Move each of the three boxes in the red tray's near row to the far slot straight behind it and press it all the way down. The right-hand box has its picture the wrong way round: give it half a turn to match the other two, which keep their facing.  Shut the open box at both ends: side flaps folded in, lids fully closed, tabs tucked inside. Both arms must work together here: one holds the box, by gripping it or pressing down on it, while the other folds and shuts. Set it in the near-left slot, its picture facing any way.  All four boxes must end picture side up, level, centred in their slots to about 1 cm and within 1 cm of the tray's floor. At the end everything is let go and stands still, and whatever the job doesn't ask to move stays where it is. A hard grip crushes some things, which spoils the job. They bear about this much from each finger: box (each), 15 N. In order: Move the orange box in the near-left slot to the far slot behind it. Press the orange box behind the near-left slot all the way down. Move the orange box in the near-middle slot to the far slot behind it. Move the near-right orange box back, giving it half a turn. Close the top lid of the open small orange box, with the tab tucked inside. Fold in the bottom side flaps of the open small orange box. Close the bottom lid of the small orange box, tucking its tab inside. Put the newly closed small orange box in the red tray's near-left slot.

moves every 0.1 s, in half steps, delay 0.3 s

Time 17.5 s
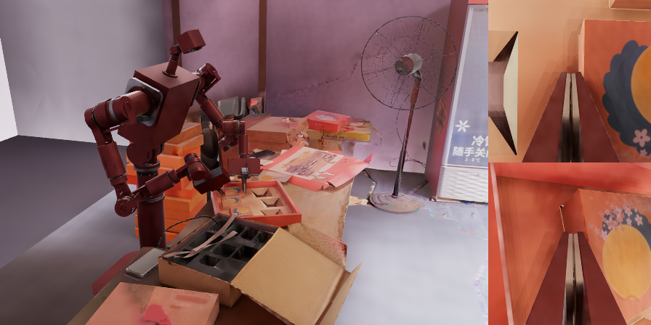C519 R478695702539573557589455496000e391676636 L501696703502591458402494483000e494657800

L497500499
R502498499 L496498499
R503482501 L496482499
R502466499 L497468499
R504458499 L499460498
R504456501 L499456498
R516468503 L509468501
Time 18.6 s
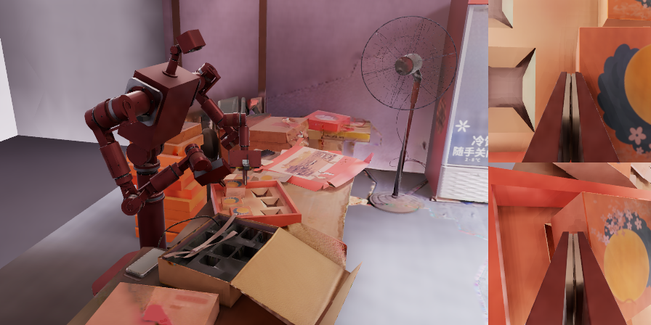C519 R479686702538573556589455497000e398675638 L503687704502590457402494482000e497654798

R530500506 L525502504
R529498504497500499500 L525502506496500501500
R527500503 L523500505
R527500503497500497500 L520500503496500501500
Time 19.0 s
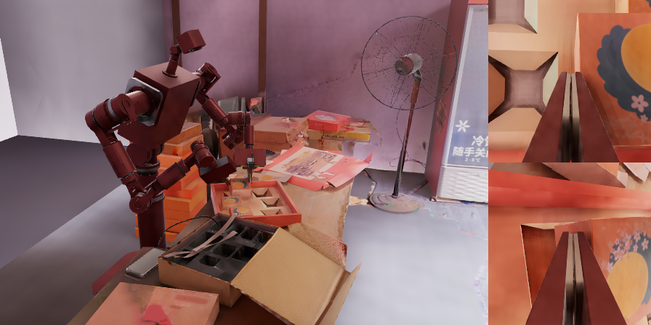C519 R485684703538574555589455498000e405674640 L508686705502589455402493482000e499653800

R529500504 L525500504
R529498504496500499500 L525502506496500501500
R529498504 L525502504
R527498505497500499500 L522502503496500501500
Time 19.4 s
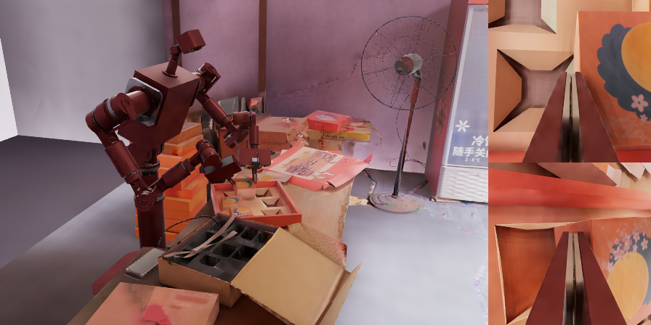C519 R490685704539575553589454499000e409672641 L514686706502588453402493482000e500653803

R527500505497500499500 L522500503
R527500503496500499500 L523500505
R525498504 L520500503496500501500
R522498503e511494517 L518500502
